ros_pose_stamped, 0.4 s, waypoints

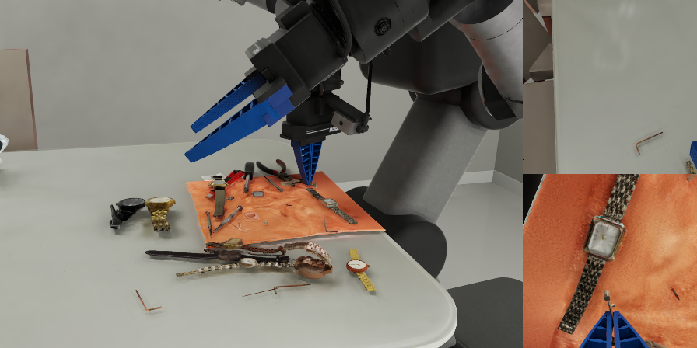R 178 16 40, 0 0 -100, 92 39 0, 1. L 434 325 209, 78 -21 -59, -26 -97 0, 101. Camera 542 779 324, -33 -89 -31, -94 34 0
right_pose: {position: {x: 0.1780, y: 0.0163, z: 0.0398}, orientation: {x: 0.554, y: 0.833, z: 0.000, w: 0.001}}
right_gripper: {position: 0.0013}
left_pose: {position: {x: 0.4339, y: 0.3254, z: 0.2091}, orientation: {x: 0.885, y: -0.118, z: 0.447, w: 0.057}}
left_gripper: {position: 0.1010}

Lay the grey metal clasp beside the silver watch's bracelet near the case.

right_pose: {position: {x: 0.1786, y: 0.0190, z: 0.0262}, orientation: {x: 0.553, y: 0.833, z: -0.001, w: 0.001}}
right_gripper: {position: 0.0000}
